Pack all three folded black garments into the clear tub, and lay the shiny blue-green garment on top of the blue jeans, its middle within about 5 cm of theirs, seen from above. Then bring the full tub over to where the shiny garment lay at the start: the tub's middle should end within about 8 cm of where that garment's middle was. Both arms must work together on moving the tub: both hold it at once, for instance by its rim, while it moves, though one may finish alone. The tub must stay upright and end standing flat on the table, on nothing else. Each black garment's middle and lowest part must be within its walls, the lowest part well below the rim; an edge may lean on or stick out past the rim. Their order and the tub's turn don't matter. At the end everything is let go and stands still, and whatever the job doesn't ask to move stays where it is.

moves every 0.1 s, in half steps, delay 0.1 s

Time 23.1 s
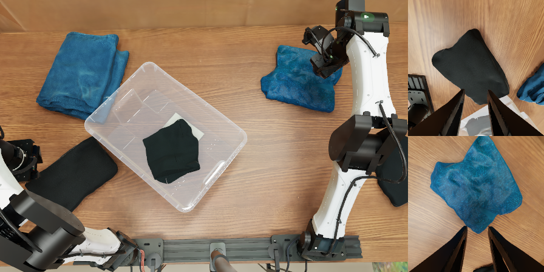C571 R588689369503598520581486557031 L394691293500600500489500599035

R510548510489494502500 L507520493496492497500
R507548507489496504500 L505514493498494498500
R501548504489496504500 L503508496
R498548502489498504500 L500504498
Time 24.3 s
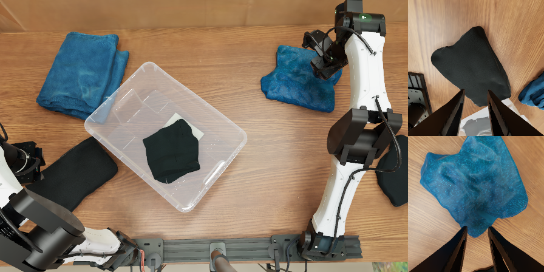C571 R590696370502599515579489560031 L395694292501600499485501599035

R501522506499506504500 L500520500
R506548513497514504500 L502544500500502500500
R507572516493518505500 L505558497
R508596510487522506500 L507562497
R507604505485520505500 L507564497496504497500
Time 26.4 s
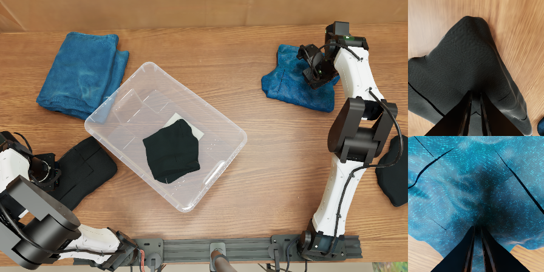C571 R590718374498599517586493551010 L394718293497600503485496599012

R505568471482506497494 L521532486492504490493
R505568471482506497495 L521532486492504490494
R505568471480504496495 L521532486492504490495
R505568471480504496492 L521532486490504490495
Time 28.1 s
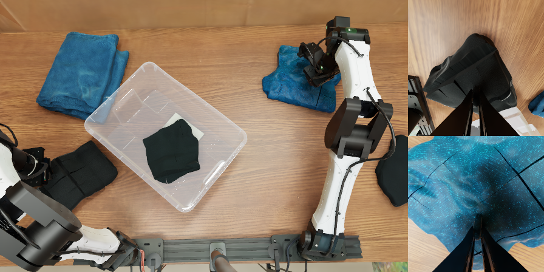C571 R590716373497600509586498551009 L396703291504600496485505599009

R509498504499504494492 L489448514509504508492
R509496504499504494492 L491448515509504508492
R509494506499504494492 L491450515509504508492
R509498506499504494492 L491454515508504510492
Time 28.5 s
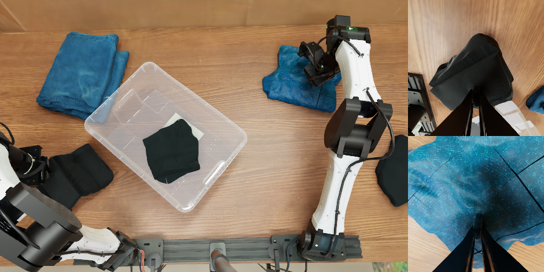C571 R590715373497600509586498551009 L396700291505600496485505599009

R509502506499504494492 L491460517508504510492
R509504504499504494492 L491464515509504508492
R509502504501504494492 L491464515509504508492
R509502504501504494492 L494464513509504508492
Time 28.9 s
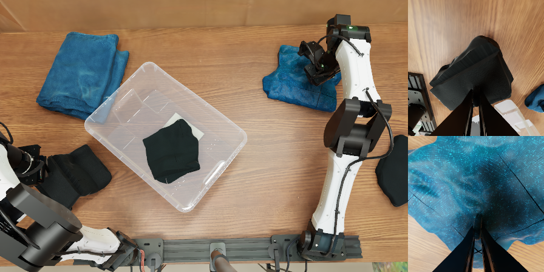C571 R590715373497600508586498551009 L396699291504600496485505599009

R508502503501504494492 L494464513509504508492
R506502503 L494472511507504507492
R504502503 L496482509505504505492
L501494504
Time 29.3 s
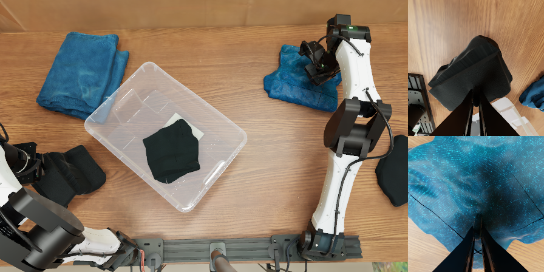C571 R592715374500600509586496550009 L395695292501600499485501599009

hold
hold
R494502491496502501492 L506470503505504505492
R491502482493504503492 L509440504512508512492
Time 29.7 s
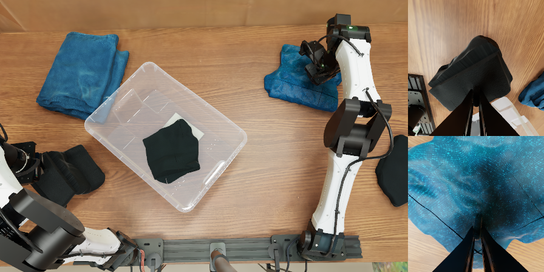C571 R592715374501600509587495549009 L395694292501600499486501599009

R488502475491506502492 L508416510517510517492
R489502473491504502492 L504430511515508517492
R488500467489504502492 L504436511514508515492
R486492465489504502492 L507436507512508514492
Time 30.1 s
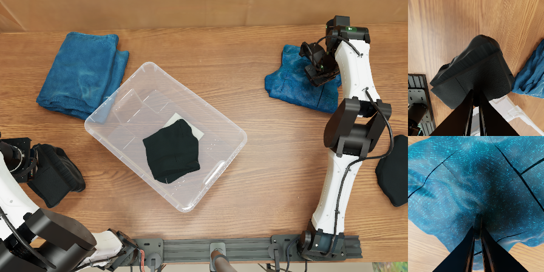C571 R592716372501600506588497546009 L397681293491599509491491599009

R485488461489506502492 L509422508515510517492
R487486463491504502492 L504434509515508517492
R485486463491504502492 L504434509515508517492
R483486460491504502492 L506432509514510515492
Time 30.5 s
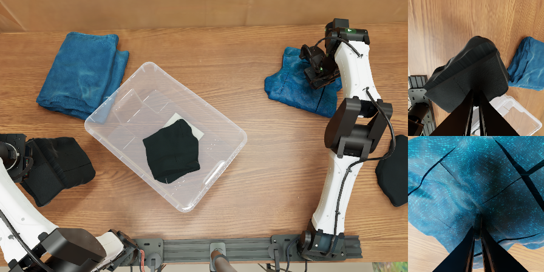C571 R592717369500600503590498543009 L399669294483597517496482598009

R481486460491504502492 L508422510515510517492
R482484464493502503492 L506436511514508515492
R480484464495502503492 L518438513514512515492
R478484463496504501492 L529440518512518512492
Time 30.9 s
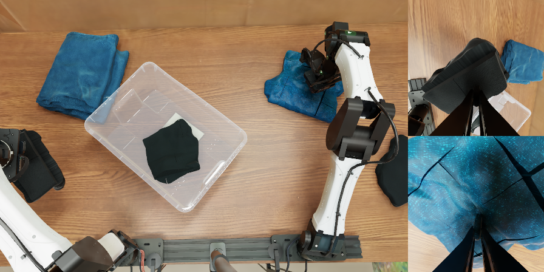C571 R591717366500600500592500540009 L400658295477594524502475597009

R477484461495504503492 L537432521514522515492
R479484470 L523450517510516512492
R476484463498502502492 L533462520508520510492
R473486456498504502492 L546472525504528509492
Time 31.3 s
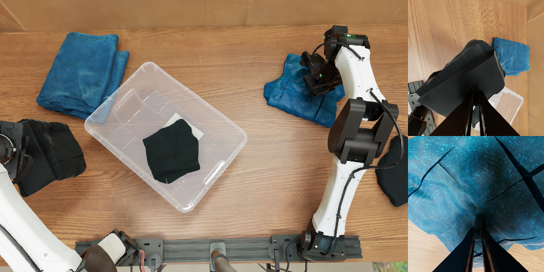C571 R590717362500600499593500537009 L406648297473590534514469594009

R469484447498508502492 L563480532504536509492
R469484447497508504492 L571482532506538509492
R469484446497508504492 L574490530505538507492
R469484446497508504492 L573502532501538504492
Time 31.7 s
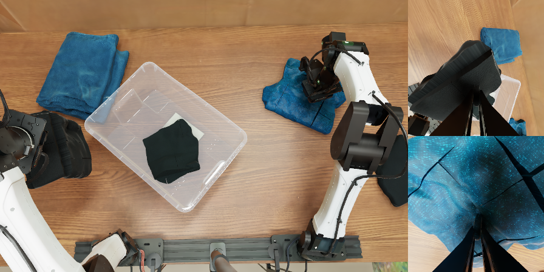C571 R588716356501600499595500532009 L420643302478587543537466586009

R469484446499510504492 L571510534498538502492
R469484447500510502492 L573516536494540501492
R469484447499510504492 L573516534493540503492
R469486447499508504492 L575516534493540503492
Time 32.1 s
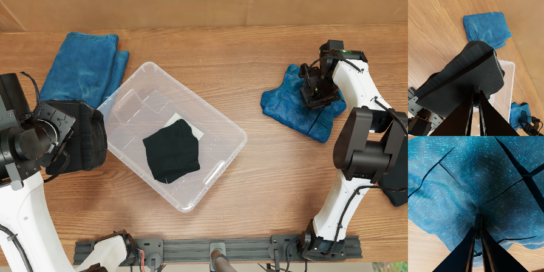C571 R586716350501600499596500526009 L431643306486587548555466577009

R471486448499508504492 L575516536493538503492
R469486446499508504492 L572516538491538502492
R469484447500510502492 L572516542491536502492
R469484447499510504492 L574512542493536503492
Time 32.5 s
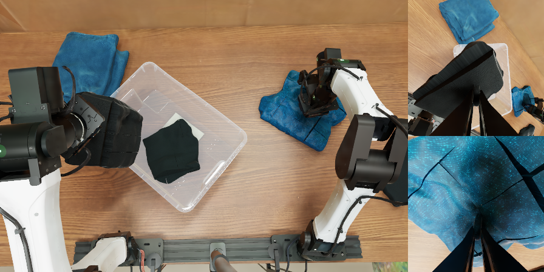C571 R584716342501600498598500520009 L447644310498588548574469560009

R471486448500510502492 L576510542495536503492
R473486448502510502492 L578510541497534504492
R471486448502510502492 L577516543495534505492
R473486448499510504492 L577520545495532505492
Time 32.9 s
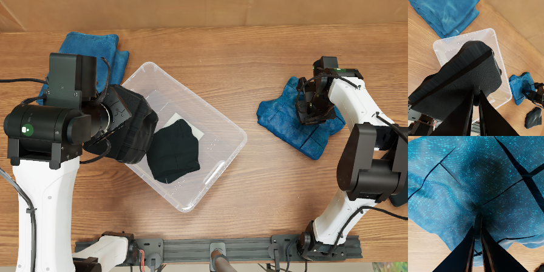C571 R581716337501600498599499514009 L459644314506589546584471546009

R473486448499510504492 L571534544491530506492
R473488448502510502492 L567546543486528508492
R473488448502510502492 L554562538480522509492
R473488448502510502492 L545576533478518510492
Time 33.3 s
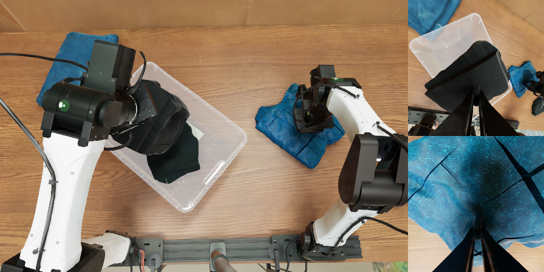C571 R579715330501600498600499508009 L471649318511592539592475532009

R475488449501510504492 L528588525473512511492
R475488449501510504492 L519598518471510513492
R473488448502510502492 L507612516467506514492
R473490450502510502492 L503618515467504514492
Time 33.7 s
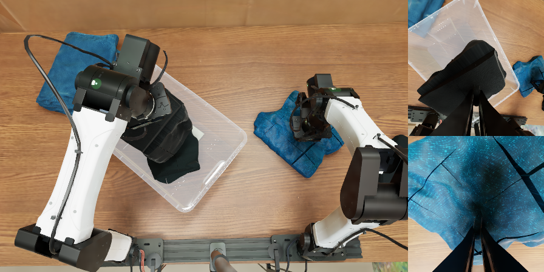C571 R577715324501600498600499502009 L475659321510596527595483528009

R473490450501510504492 L495616517469502513492
R477492451501510504492 L488614518473498511492
R477492449501510504492 L481614523478496508492
R475492449501510504492 L475614524480492509492
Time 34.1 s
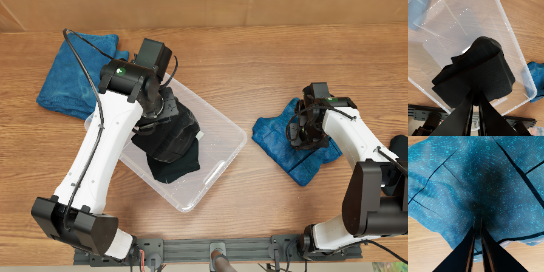C571 R575715317501600498600499496009 L476672323506599515596490527009

R473492448501512504492 L471614523478490508492
R473492448501512504492 L474616522476490508492
R475494449501512504492 L474620518474492509492
R475494449501512504492 L477624514470492511492
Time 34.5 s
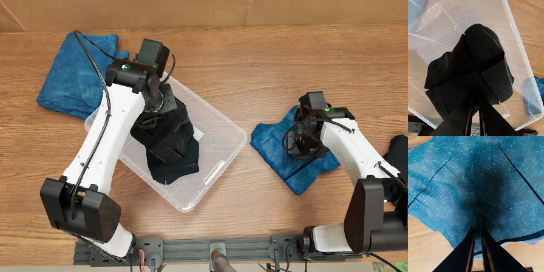C571 R572714311502600498599498489009 L474682331505599515594490532009

R475496449501512504492 L481626515470494509492
R475496449501512504492 L483624515472494509492
R477498447499512504492 L480610523479494506492
R477498447499510504492 L481598527483494505492
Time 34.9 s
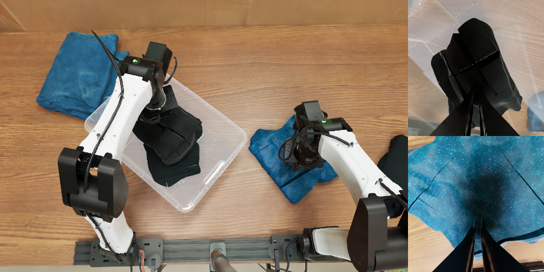C571 R570714305502600499599498483009 L473696335502600505594496534009

R481498458499508504492 L483576517487494506492
R487498469 L486550510491496504492
R492500478497502504519 L488528508495496503520
R492500478497498504519 L489524506495496503520
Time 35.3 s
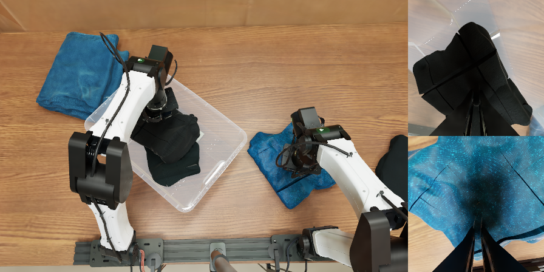C571 R568713302502600500598498478011 L471704337501600500593499536011

R492500478497498504514 L489526506495496503514
R492500478 L489528504495496503500
R492498486 L489526502495496503500
R493498493 L492518501
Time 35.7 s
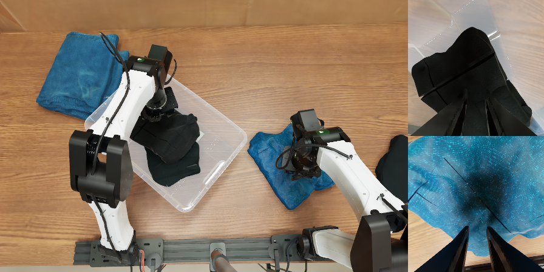C571 R568714300502600499598498478027 L471705338501600500593499536028

R495454495 L496474499502498500500
R497410495 L498432500506500499500
R494372519508498501500 L499396504513500498500
R492356541518498503500 L501374506517500497500
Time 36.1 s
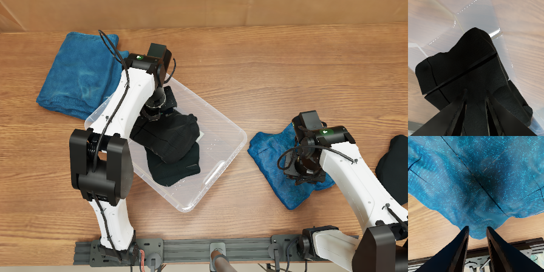C571 R568706294502600492598496479027 L470703338500600498593501537028

R494402533514498503500 L501384506519500495500
R495450529512500502500 L501404504519500495500
R496482520508500501500 L500430498513500496500
R497488516 L499444494509500498500
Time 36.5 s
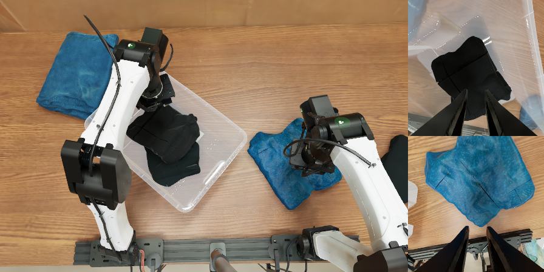C571 R568693298501600497598498479027 L470689339501600504593497537028

R497488516 L499450496509500498500
R497488514 L501452496509500498500
R497488514 L501454494509500498500
R498492510 L501454494509500498500
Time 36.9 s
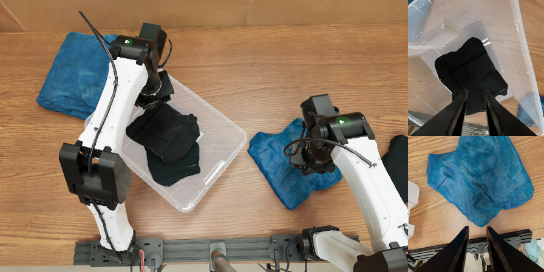C571 R567692298501600498598498479027 L470685339501600505593497537028

R499498506 L499454494509500498500
L501458494509500498500
L499464494507500497500
L499468492506500499500
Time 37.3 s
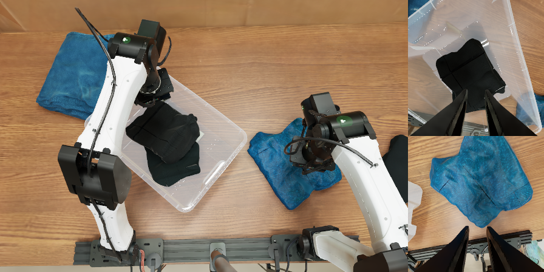C571 R567691299501600500598499479027 L470683340502600506593496537028

L499470492506500499500
L499472492506500499500
L501472492506500499500
L501474494506500499500
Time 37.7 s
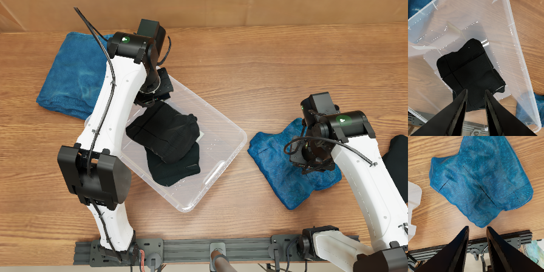C571 R567691299501600499598499479027 L470682339502600507593496537028

L501480496
L502490498
hold
hold
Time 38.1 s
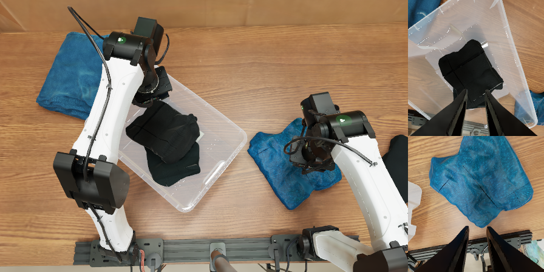C571 R567691299501600499598499479027 L470679339502600510593495537028

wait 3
R522500500500512500500 L525502486500506500500
R543500498500526500500 L550502473500510498500
R560502497500536500500 L571502458498516498500
R564502496500540500500 L576506451496516499500
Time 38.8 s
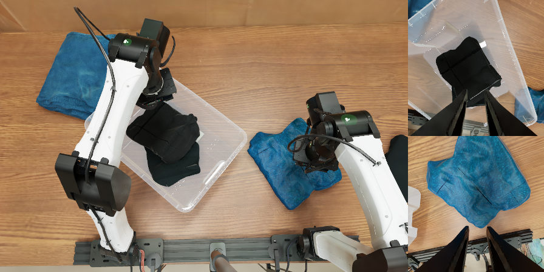C571 R571691300501600499596499472027 L475678337502599510594495533028

R565504492500542500500 L573512455496516499500
R563504491500542500500 L570516454496514499500
R563506491500542500500 L570516454496514499500
R563506491500542500500 L569514456498514500500
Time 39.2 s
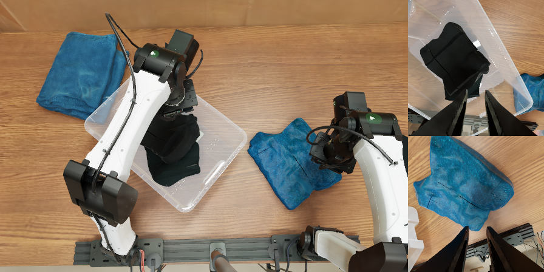C571 R581691300500600499587499451027 L488678330504599509597494522028

R565506492500542500500 L571514456498516498500
R564508494498542500500 L569514456496516499500
R566508496498542500500 L569514456496514499500
R567504498500542498500 L569514456496514499500
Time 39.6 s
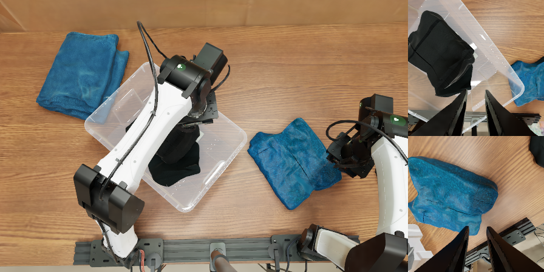C571 R593692298500600498572498431027 L502677322506599509599493511028

R571502499502542498500 L571514456496514499500
R573502499502542498500 L573514459496514499500
R574504497500542498500 L574514463498514500500
R574504497500540498500 L578516466496514499500
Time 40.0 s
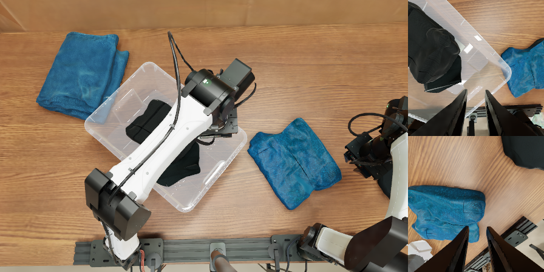C571 R604692298500600498554499416027 L513676314508599510600492501028

R574502497500538498505 L576528465493514503500
R574502497500538498505 L576536465493512505500
R574502495500536498500 L576542465493512505500
R574504495500536500500 L574544465493512505500
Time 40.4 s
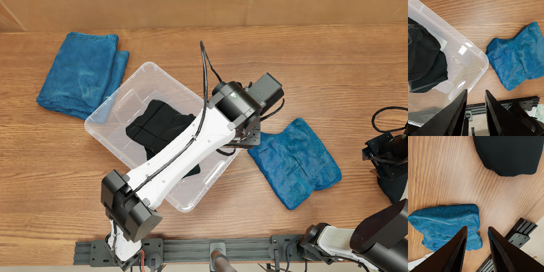C571 R615693298499600498537499407031 L526677308510599509599490491028

R574504495500534500500 L572548464493510505500
R574504495500532498500 L572552464493510507500
R572504493500532498500 L570556464493508507500
R572504493500530498500 L569560466493508507500
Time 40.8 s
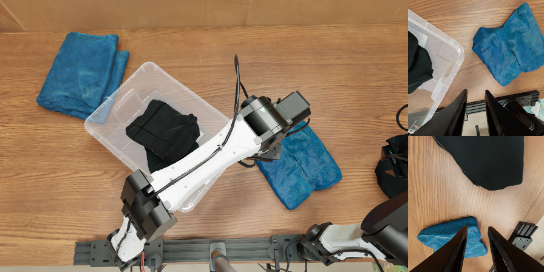C571 R627693298499600498520498402031 L538682302510599507598491484028

R568506494500528498500 L563560469492506509506
R560506493500524500500 L556558474493506507506
R552504493500520500500 L545552478495504507500
R534502492500514500500 L527542485495502505500
